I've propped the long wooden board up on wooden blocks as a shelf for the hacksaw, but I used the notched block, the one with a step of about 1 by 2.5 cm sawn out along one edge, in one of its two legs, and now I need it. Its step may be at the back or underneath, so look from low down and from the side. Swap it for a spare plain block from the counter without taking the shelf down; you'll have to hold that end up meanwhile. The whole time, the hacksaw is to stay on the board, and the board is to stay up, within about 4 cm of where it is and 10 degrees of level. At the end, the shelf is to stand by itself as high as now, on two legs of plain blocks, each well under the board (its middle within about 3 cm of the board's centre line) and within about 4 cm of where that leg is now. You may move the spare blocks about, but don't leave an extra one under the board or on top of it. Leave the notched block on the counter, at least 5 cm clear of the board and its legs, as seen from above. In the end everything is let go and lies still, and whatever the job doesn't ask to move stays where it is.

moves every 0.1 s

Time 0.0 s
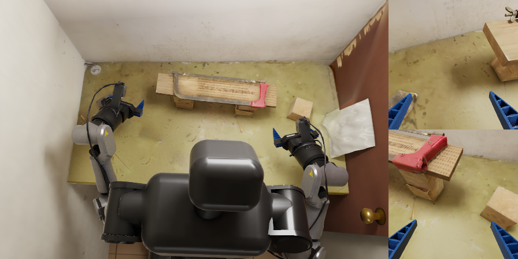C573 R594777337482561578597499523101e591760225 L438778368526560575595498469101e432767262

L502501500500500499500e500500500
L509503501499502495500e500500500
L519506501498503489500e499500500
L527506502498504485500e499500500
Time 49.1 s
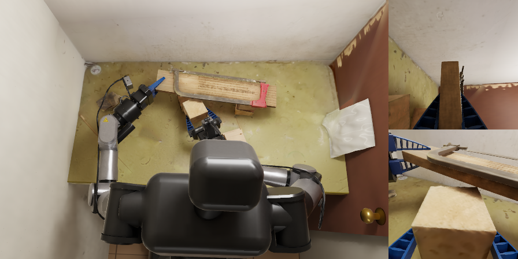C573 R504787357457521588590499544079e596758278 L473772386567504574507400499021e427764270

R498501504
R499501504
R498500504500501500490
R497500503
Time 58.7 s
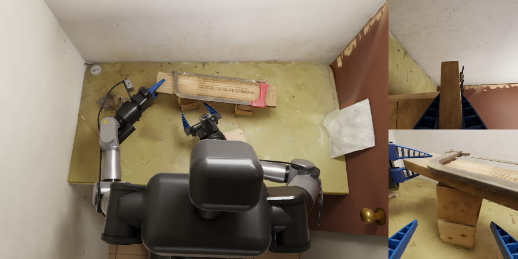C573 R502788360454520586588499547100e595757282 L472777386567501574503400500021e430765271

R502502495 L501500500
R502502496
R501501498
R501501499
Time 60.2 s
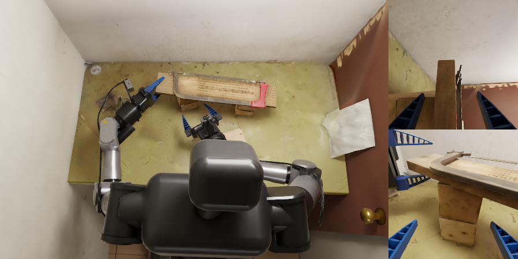C573 R502789359453520586587500549100e596756281 L472777385568500574502400499069e430766270

L489504490
L489504489
L489504488
L488504488
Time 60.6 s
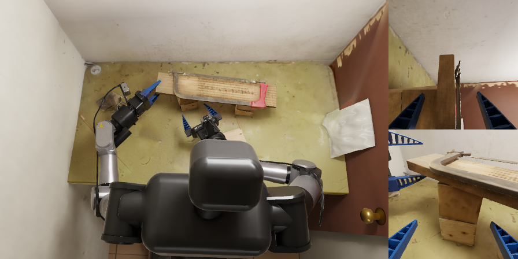C573 R502789359453520586587500549100e596756281 L468777381568500574502400499069e429766267

L488505489
L489504489
L489504489
L489504489
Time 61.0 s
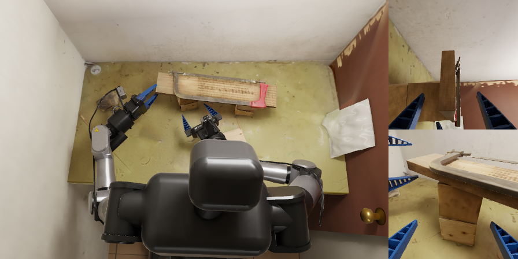C573 R502789359453520586587500549100e596756281 L465777377568500574501400499069e427765263

L490504491
L492503493
L495503495
L496503496
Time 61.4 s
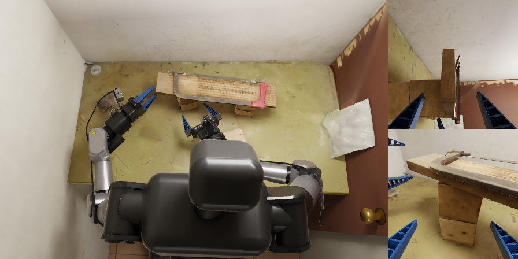C573 R502789359453520586587500549100e596756281 L463777375567501574502400499069e426765261

L495504495
L494504494
L494504494
L494503495
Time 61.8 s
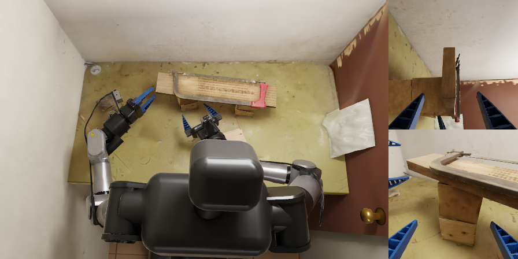C573 R502789359453520586587500549100e596756281 L461777373567501574501400499069e426765260

L496503497
L497503498
L498503498
L498503498
L498503499
L498503499
L499503499
L499502499
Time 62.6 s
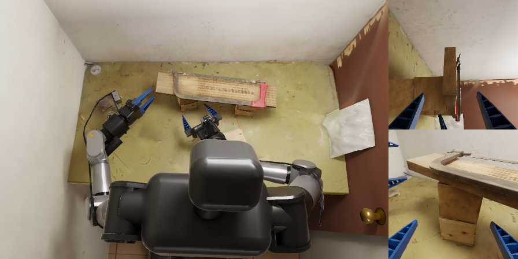C573 R502789359453520586587500549100e596756281 L461777372567501574502400500069e426765259

hold
hold
hold
hold
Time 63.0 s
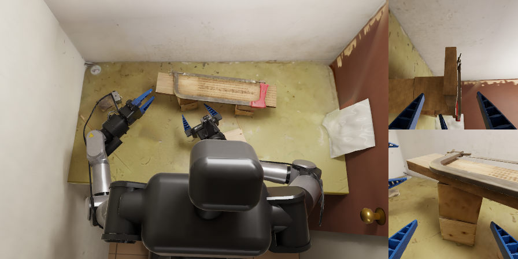C573 R502789359453520586587500549100e596756281 L461778372567501574502400500069e426765259

hold
hold
hold
hold
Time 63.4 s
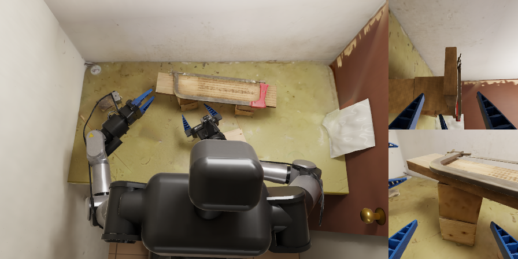C573 R502789359453520586587500549100e596756281 L460778372567501574502400500069e426765259

hold
hold
hold
hold
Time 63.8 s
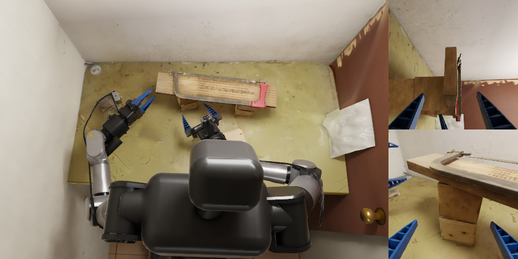C573 R502789359453520586587500549100e596756281 L460778372567501574502400500069e426765259

done
